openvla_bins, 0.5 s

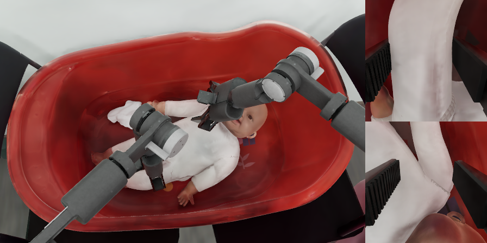R 42 -32 1086, -38 9 92, 25 -95 20, 52. L -73 142 1116, 1 45 89, -33 -84 43, 51. Camera 1104, 0 -41 -91

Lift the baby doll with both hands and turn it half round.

128 128 128 128 128 128 179 126 123 129 128 137 147 35
